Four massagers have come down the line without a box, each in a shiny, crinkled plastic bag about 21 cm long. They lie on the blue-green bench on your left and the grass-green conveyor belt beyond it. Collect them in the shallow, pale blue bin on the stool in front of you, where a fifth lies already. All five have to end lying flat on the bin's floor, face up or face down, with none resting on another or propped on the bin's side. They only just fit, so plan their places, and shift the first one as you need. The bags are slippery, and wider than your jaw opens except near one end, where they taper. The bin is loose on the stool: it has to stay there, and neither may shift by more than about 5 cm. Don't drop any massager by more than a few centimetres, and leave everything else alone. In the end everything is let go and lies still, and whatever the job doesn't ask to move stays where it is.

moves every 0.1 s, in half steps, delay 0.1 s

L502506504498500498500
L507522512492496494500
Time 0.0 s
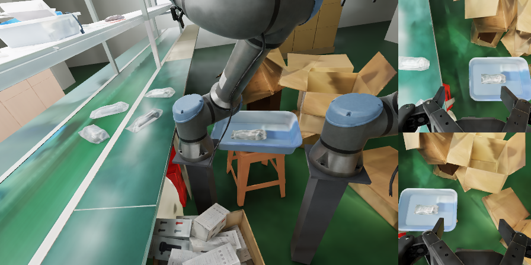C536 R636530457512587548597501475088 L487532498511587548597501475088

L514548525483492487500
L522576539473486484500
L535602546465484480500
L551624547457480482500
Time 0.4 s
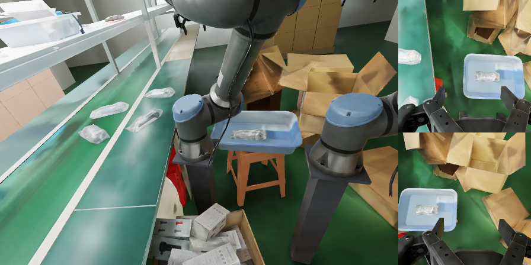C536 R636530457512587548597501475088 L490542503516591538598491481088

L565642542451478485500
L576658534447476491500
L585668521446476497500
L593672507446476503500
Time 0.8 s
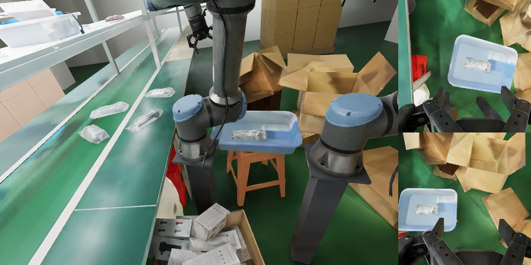C536 R636530457512587548597501475088 L501568510520597511598479500088

L594670492450478509500
L587660479455480515500
L576644469461484518500
L564620466467486518500
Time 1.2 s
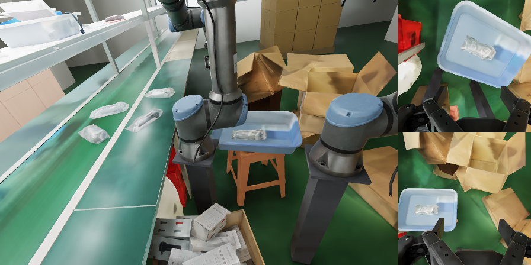C536 R636530457512587548597501475088 L518598509515598484598488519088

L548590471477490515500
L529556480487494511500
L512524491494498504500
L504506498
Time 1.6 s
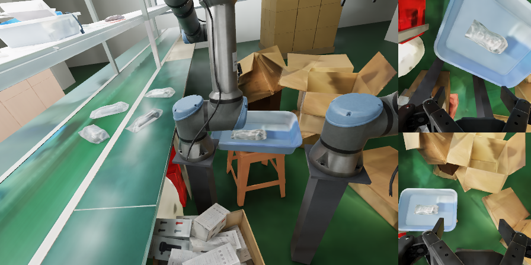C536 R636530457512587548597501475088 L526613504508595471597500525088

hold
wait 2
L502506502500498502500
L504516506502496504500
L511532513502490508500
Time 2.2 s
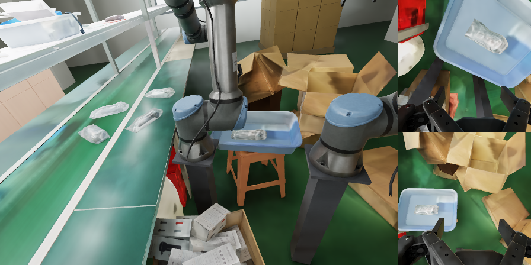C536 R636530457512587548597501475088 L526614504507595471597501526088

L517548519503484512500
L525564525505478514500
L532574530507474518500
L536588530509470519500
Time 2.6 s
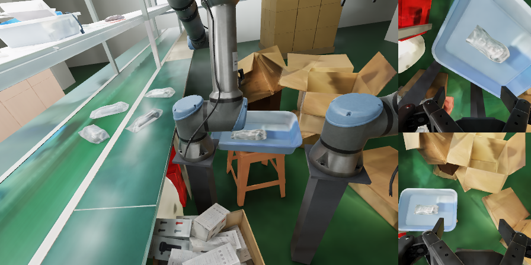C536 R636530457512587548597501475088 L530623507503596474593507536088

L542598528509466521500
L546606525513462519500
L549612517515460519500
L551616513517458519500
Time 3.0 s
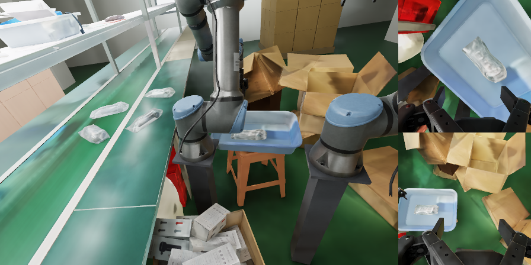C536 R636530457512587548597501475088 L537640512496598480581514556088

L551616507517458519500
L550616499519456517500
L548612493519458515500
L545608487521460511500
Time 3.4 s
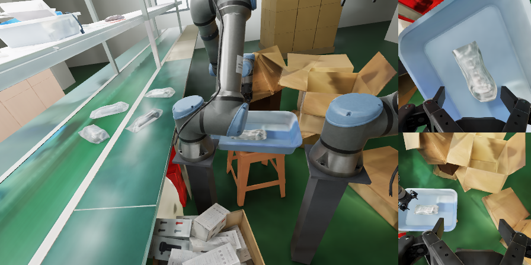C536 R636530457512587548597501475088 L546661513489599490561515578088

L541602484519462509500
L537592482520464507500
L533582478516466507500
L527568480516472505500
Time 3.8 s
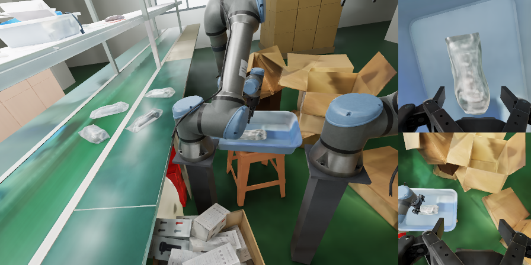C536 R636530457512587548597501475088 L554679510485599499540507591088

L521556481512478503500
L515540487510484501500
L507526490506490500500
L504512496
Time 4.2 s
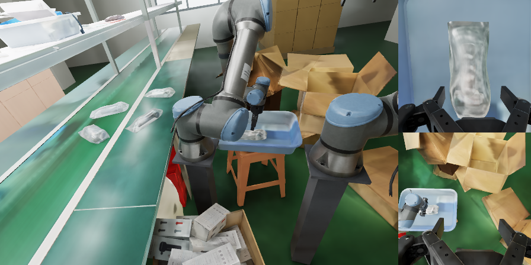C536 R636530457512587548597501475088 L557689507483598504527501596088

L500504498
hold
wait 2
L498512500
L496524500
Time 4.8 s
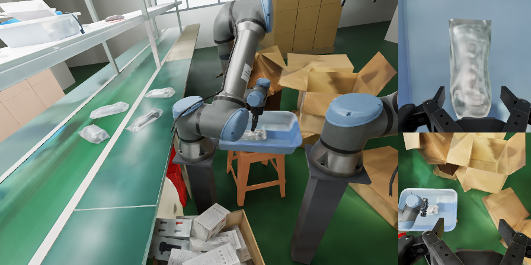C536 R636530457512587548597501475088 L558690507483599505526500597088

L496528502
L496526504
L496528504
L494532504
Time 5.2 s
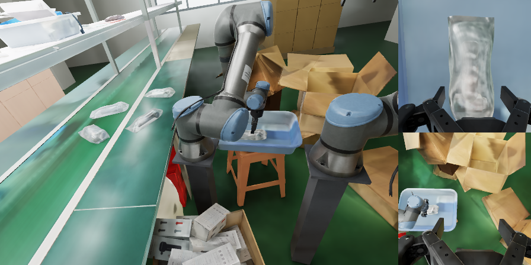C536 R636530457512587548597501475088 L557695506483599504526500596088

L494532504
L494530504
L494526504
L496524504
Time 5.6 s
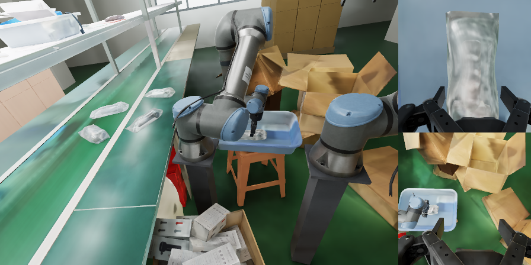C536 R636530457512587548597501475088 L556700507483599504526500596088

L496516504
L498514504
L496514504
L498514504
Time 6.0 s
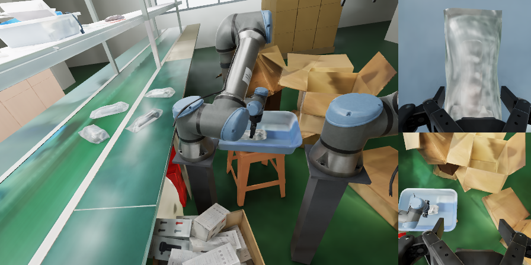C536 R636530457512587548597501475088 L555703507483599504526500596088

L496512502
L498510502
L498506502500500502460
L498500502500500502460
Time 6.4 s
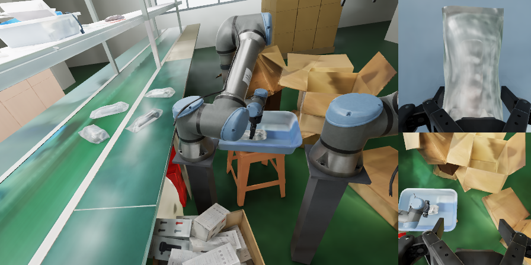C536 R636530457512587548597501475088 L555705507483599505526500596088

L498496500500500500460
L498496500500500500460
L500496502500500500460
L500496504500500500460
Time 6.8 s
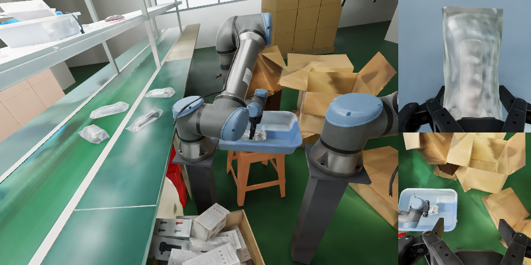C536 R636530457512587548597501475088 L555705507483598504526500596083

L502494504
L502492504
L500486502
L500482500
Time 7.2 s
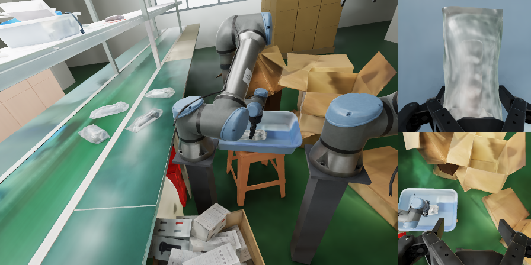C536 R636530457512587548597501475088 L555705507483598504526500596082

L500474500
L500470502
L500478502
L500488502
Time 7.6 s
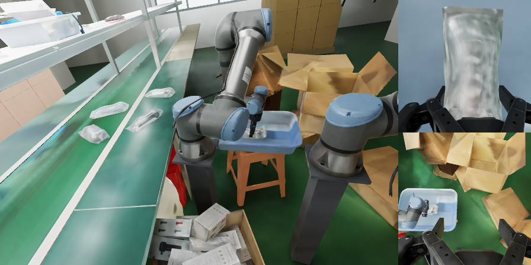C536 R636530457512587548597501475088 L555700507483598504526500596082

hold
hold
L463498512
L393498528500496500490
L366496532
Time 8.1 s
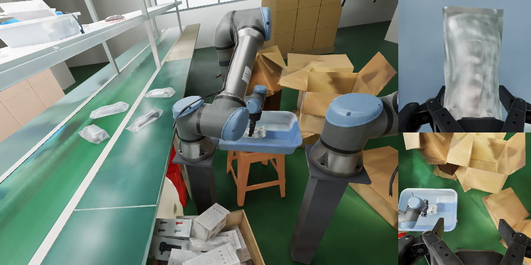C536 R636530457512587548597501475088 L551700508483598504526500596082

L411496519
L474496508
hold
hold
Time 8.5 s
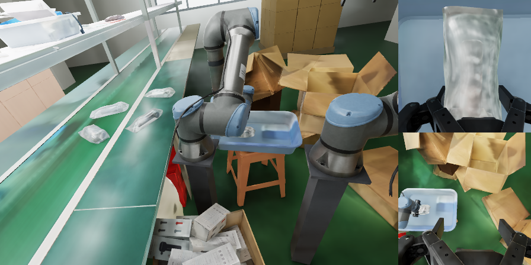C536 R636530457512587548597501475088 L537699511483598504525500597081

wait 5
L500506500
L500512502
L500520502
L500524500
L500524498
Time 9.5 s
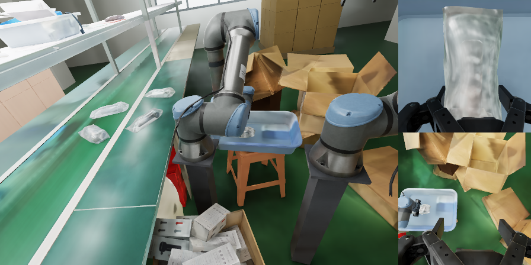C536 R636530457512587548597501475088 L537701512483598504525500597081

L500520498
L500512498500500500514
L500506498500500500507
L500504498500500500507
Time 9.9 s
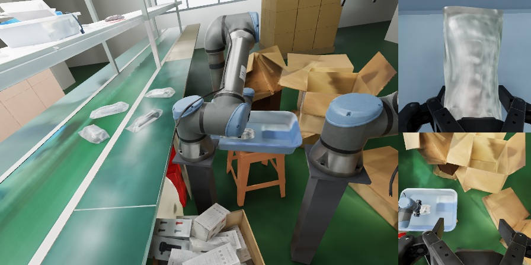C536 R636530457512587548597501475088 L537704512483598504525500597082

L500504496500500500505
L498504496
L498502496
L498502496
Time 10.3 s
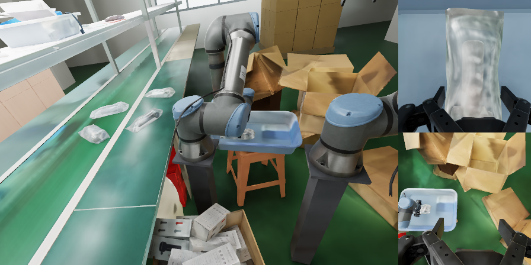C536 R636530457512587548597501475088 L538704512483598505525499597088

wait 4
L500498500
L500496500
L500488500
L500480502
L502470504
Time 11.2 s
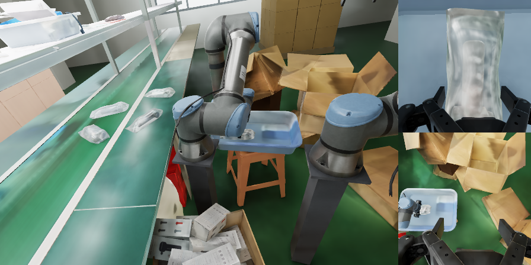C536 R636530457512587548597501475088 L537703511483598504525500597088

L502466504
L502462504
L502464502
L502464502
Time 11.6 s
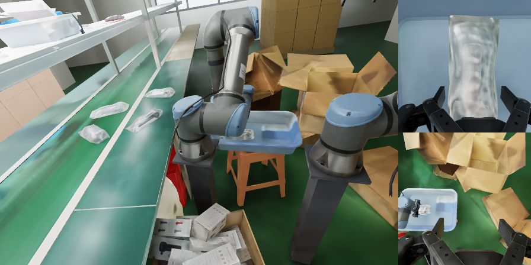C536 R636530457512587548597501475088 L537698511483598504525500597088

L502464502
L502462504
L502468504
L502482504
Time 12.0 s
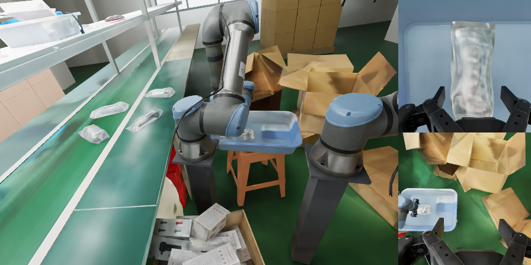C536 R636530457512587548597501475087 L537691511483598504525500597088

L502492502
L502496502
L502496502
L502496504
L502496504
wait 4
